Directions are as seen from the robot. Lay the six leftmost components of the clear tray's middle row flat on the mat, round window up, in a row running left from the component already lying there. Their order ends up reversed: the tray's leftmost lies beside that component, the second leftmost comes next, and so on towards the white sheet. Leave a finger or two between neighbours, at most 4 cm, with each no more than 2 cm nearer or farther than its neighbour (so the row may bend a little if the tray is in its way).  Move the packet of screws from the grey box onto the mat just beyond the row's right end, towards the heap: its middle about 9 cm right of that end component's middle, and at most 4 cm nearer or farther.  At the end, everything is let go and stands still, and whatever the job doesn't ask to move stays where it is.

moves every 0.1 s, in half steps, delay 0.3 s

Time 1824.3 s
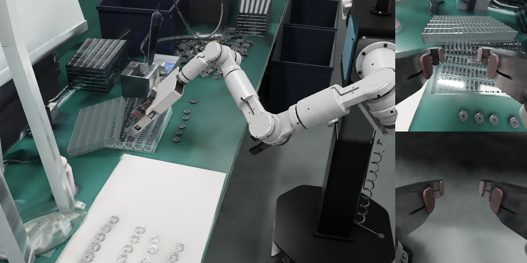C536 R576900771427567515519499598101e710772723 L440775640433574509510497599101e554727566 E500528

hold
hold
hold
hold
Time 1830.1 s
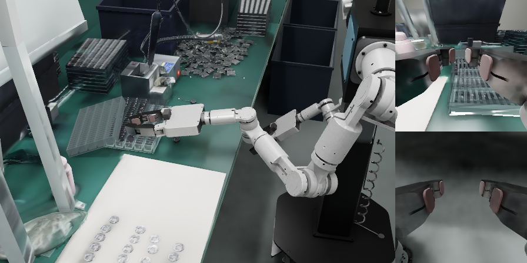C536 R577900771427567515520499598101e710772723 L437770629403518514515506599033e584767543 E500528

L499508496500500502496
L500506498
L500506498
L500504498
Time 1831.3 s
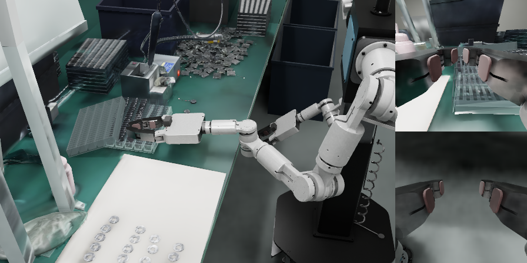C536 R577900771427567515520499598101e710772723 L437774628402513515516508598032e589770541 E500528

hold
hold
hold
L500500500500500500505
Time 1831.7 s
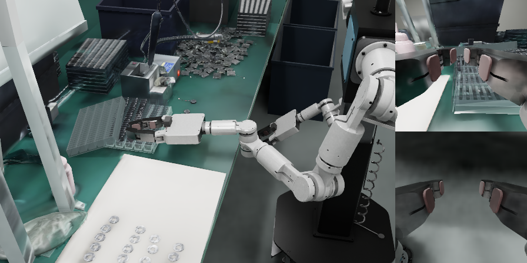C536 R577900771427567515520499598101e710772723 L437774628402513515516508598027e589770541 E500528

L500500500500500500505
hold
hold
hold
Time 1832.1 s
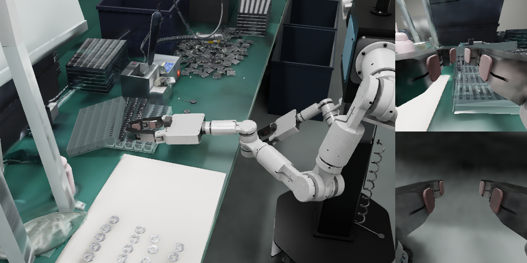C536 R577900771427567515520499598101e710772723 L437774628402513515516508598033e589770541 E500528

hold
L500500500500500500506
hold
hold
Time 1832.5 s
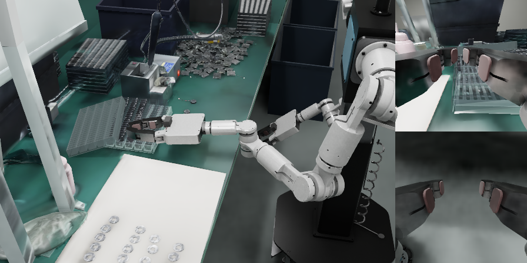C536 R577900771427567515520499598101e710772723 L437774628402513515516508598032e589770541 E500528

hold
L500500500500500500505
L500500500500500500505
hold
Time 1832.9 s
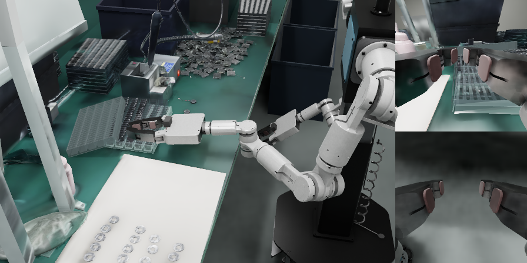C536 R577900771427567515520499598101e710772723 L437774628402513515516508598031e589770541 E500528

hold
hold
L500500500500500500505
hold
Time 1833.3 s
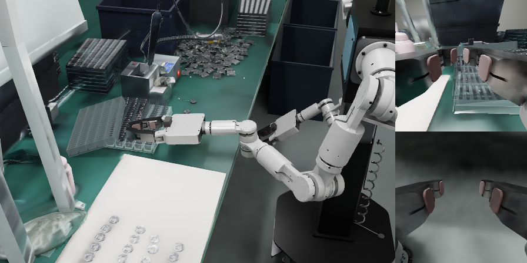C536 R577900771427567515520499598101e710772723 L437774627402513515516508598025e589770541 E500528

hold
hold
L500500500500500500505
L500500500500500500505
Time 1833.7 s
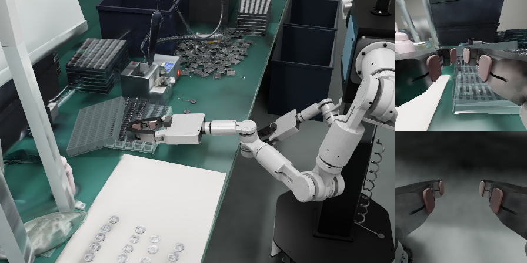C536 R577900771427567515520499598101e710772723 L437774627402513515516508598027e589770541 E500528

hold
hold
hold
L500500500500500500505
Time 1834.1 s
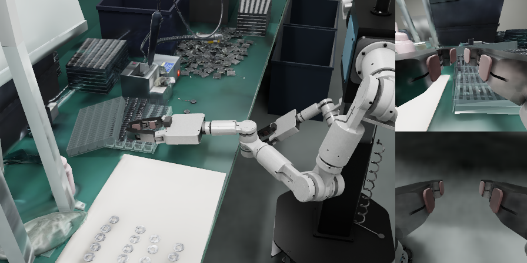C536 R577900771427567515520499598101e710772723 L437774627402513515516508598026e589770541 E500528

hold
hold
hold
hold
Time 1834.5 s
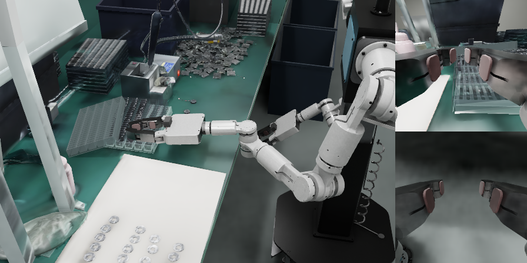C536 R577900771427567515520499598101e710772723 L437774627402513515516508598031e589770541 E500528

L500498500500500500505
hold
hold
hold
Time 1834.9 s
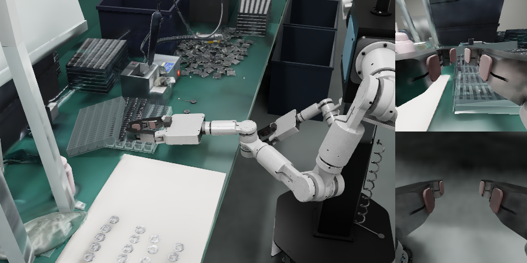C536 R577900771427567515520499598101e710772723 L437774627402513515516508598030e589770541 E500528

L500500500500500500505
L500500500500500500505
hold
hold
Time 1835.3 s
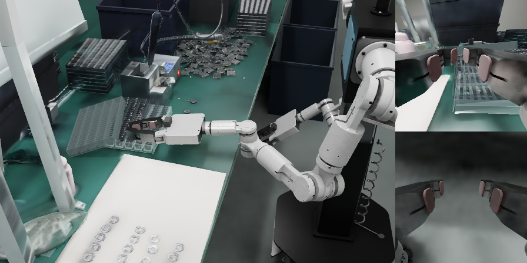C536 R577900771427567515520499598101e710772723 L437774627402513515516508598033e589770541 E500528

hold
L500500500500500500506
hold
hold
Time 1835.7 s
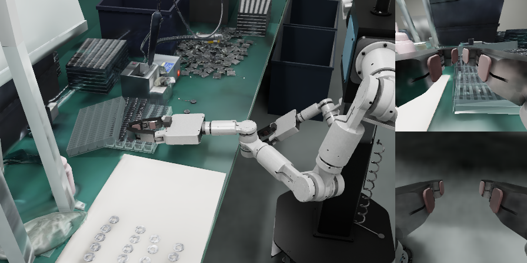C536 R577900771427567515520499598101e710772723 L437774627402513515516508598031e589770541 E500528

hold
hold
hold
L502500498500500500505
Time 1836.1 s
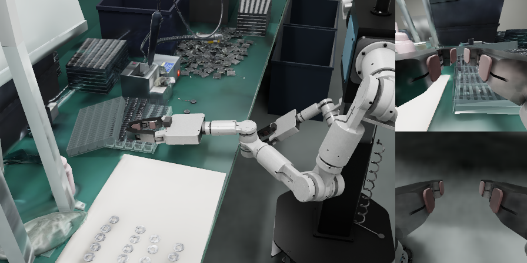C536 R577900771427567515520499598101e710772723 L437774627402513515516508598026e589770541 E500528

L501500496500500500505
hold
L501500496
L503502495
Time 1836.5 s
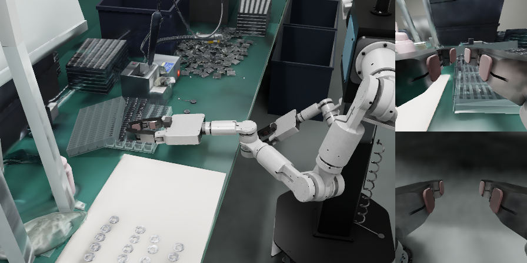C536 R577900771427567515520499598101e710772723 L437775627402514515516509598032e589770541 E500528

L502502498500500500505
L500500500500500500505
hold
hold
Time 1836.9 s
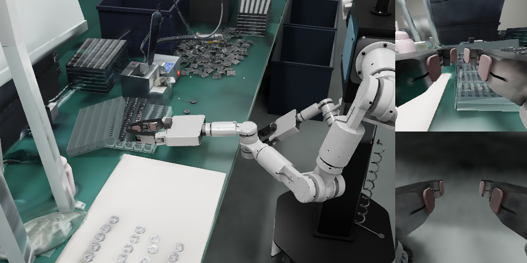C536 R577900771427567515520499598101e710772723 L437776626402514515516509598033e589770541 E500528

hold
L500500500500500500505
hold
hold
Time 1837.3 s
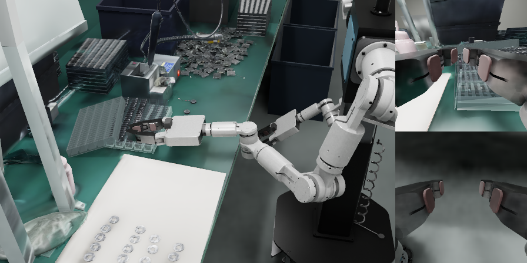C536 R577900771427567515520499598101e710772723 L437776626402514515516509598030e589770541 E500528

hold
hold
L500500500500500500505
hold
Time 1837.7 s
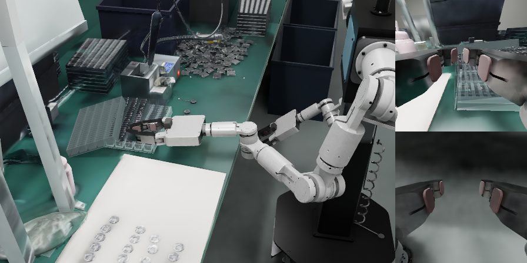C536 R577900771427567515520499598101e710772723 L437776626402514515516509598028e589770541 E500528

hold
hold
hold
L500500500500500500506
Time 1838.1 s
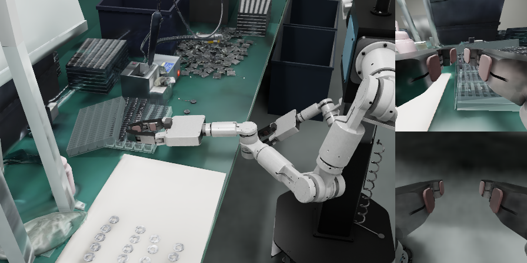C536 R577900771427567515520499598101e710772723 L437776626402514515516509598025e589770541 E500528

hold
hold
hold
hold
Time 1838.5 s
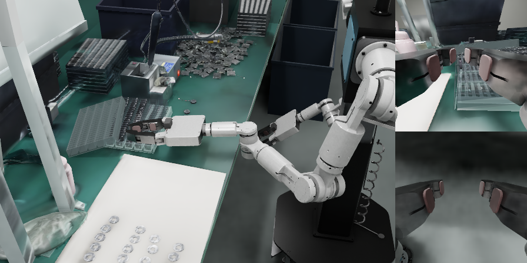C536 R577900771427567515520499598101e710772723 L437776626402514515516509598031e589770541 E500528

L500500500500500500505
hold
hold
hold
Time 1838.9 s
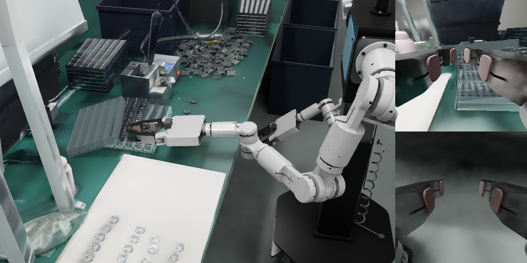C536 R577900771427567515520499598101e710772723 L437776626402514515516509598033e589770541 E500528

hold
L500500498500500500505
L500500500500500500505
hold
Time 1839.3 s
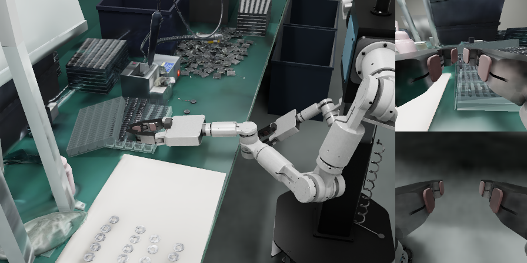C536 R577900771427567515520499598101e710772723 L437776626402514515516509598030e589770541 E500528

hold
hold
L500500498500500500505
hold
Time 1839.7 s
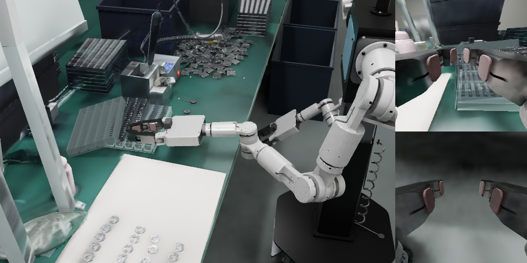C536 R577900771427567515520499598101e710772723 L437776626402514515516509598024e589770541 E500528

hold
hold
hold
L500500500500500500506
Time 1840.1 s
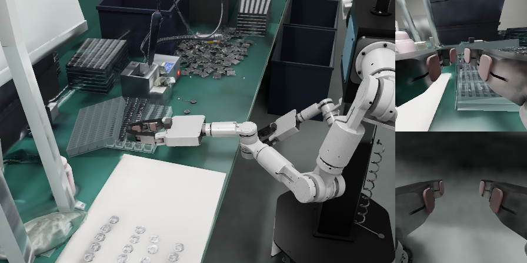C536 R577900771427567515520499598101e710772723 L437776626402514515516509598027e589770541 E500528

L500500500500500500505
hold
hold
hold
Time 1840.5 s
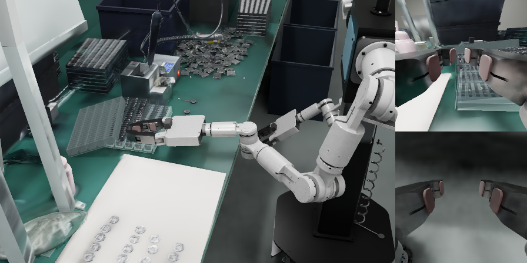C536 R577900771427567515520499598101e710772723 L437776626402514515516509598030e589770541 E500528

L500498500500500500506
hold
hold
hold
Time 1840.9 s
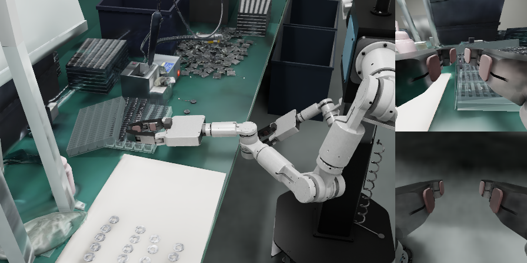C536 R577900771427567515520499598101e710772723 L437776626402514515516509598033e589770541 E500528

hold
L500500500500500500505
hold
hold
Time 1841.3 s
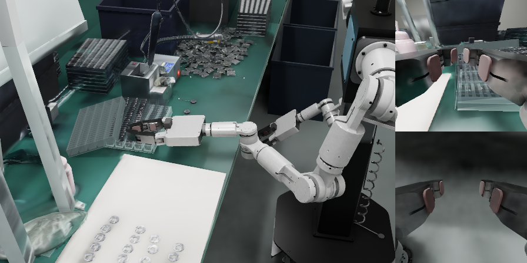C536 R577900771427567515520499598101e710772723 L437776626402514515516509598033e589770541 E500528

hold
hold
L500500500500500500505
L500500500500500500505
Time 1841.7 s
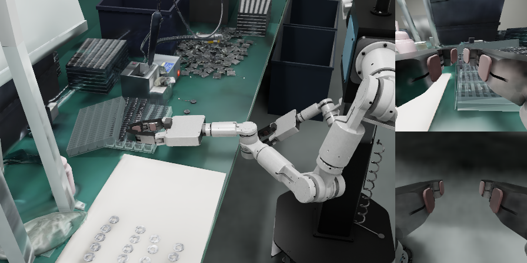C536 R577900771427567515520499598101e710772723 L437776626402514515516509598025e589770541 E500528

hold
hold
hold
hold
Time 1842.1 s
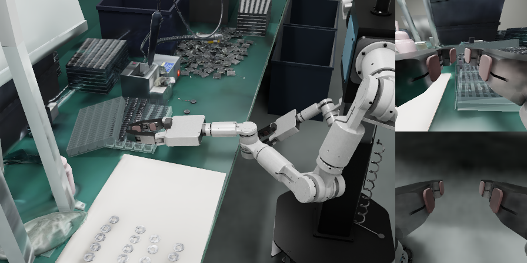C536 R577900771427567515520499598101e710772723 L437776626402514515516509598030e589770541 E500528

L500500500500500500505
hold
hold
hold
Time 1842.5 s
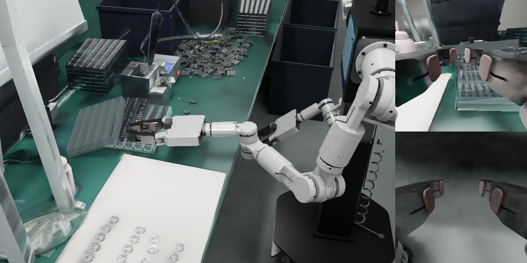C536 R577900771427567515520499598101e710772723 L437776626402514515516509598033e589770541 E500528

hold
L500500500500500500506
hold
hold
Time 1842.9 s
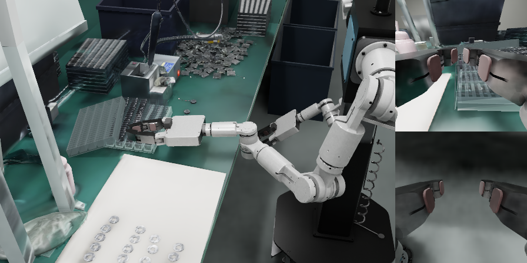C536 R577900771427567515520499598101e710772723 L437776626402514515516509598033e589770541 E500528

hold
L500502500
L500504500500500500505
L500504500
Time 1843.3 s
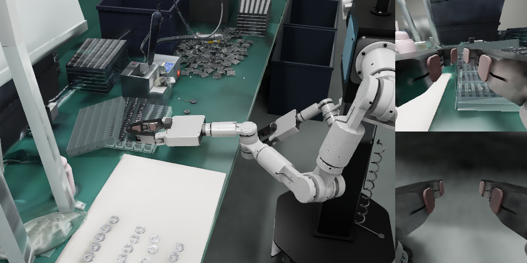C536 R577900771427567515520499598101e710772723 L437776626402514515516509598027e589770541 E500528

L500504500
L500506500
L500504500
L500504500
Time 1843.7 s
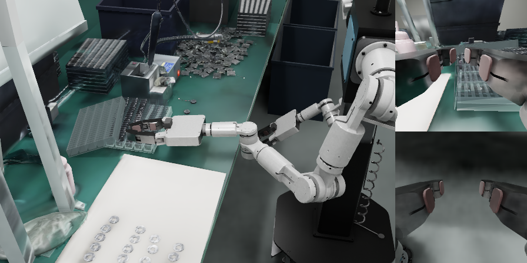C536 R577900771427567515520499598101e710772723 L438775627402513515516508598030e589770540 E500528

L500504500500500500505
L500504500
hold
hold
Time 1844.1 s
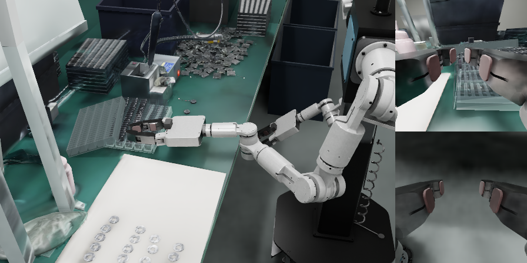C536 R577900771427567515520499598101e710772723 L438776627402513515516508598030e589770540 E500528

L500500500500500500505
hold
hold
hold
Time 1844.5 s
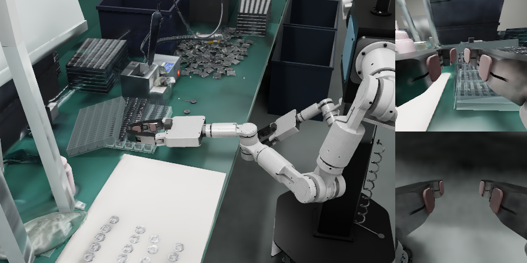C536 R577900771427567515520499598101e710772723 L438776627402513515516508598032e589770540 E500528

hold
L500500500500500500505
L500500500500500500505
hold
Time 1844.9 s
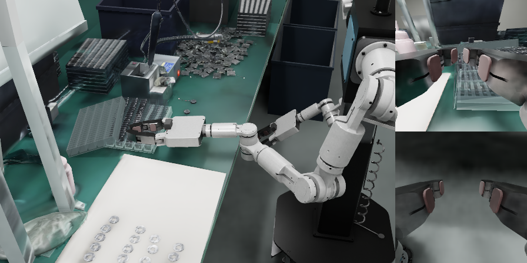C536 R577900771427567515520499598101e710772723 L438776627402513515516508598030e590770540 E500528

hold
hold
hold
L500500500500500500505
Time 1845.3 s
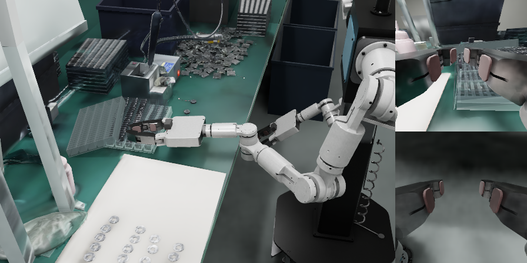C536 R577900771427567515520499598101e710772723 L438776627402513515516508598025e590770540 E500528

hold
hold
hold
hold
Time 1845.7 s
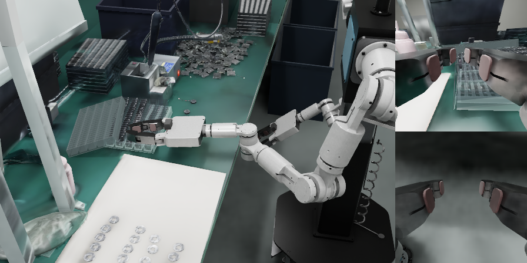C536 R577900771427567515520499598101e710772723 L437776627402513515516508598029e590770540 E500528

L500500500500500500506
hold
hold
hold
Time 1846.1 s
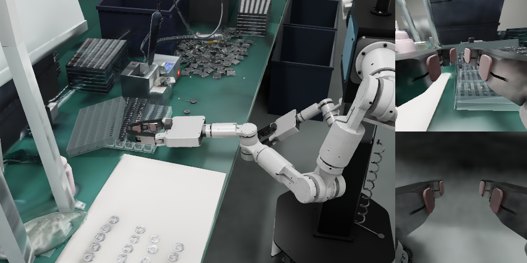C536 R577900771427567515520499598101e710772723 L437776627402513515516508598033e590770540 E500528

hold
L500500500500500500505
hold
hold
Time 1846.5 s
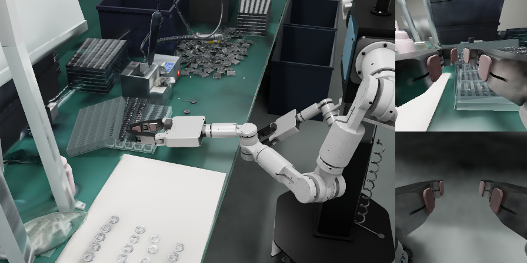C536 R577900771427567515520499598101e710772723 L437776627402513515516508598033e590770540 E500528

hold
L500500500500500500505
L500500502500500500505
hold
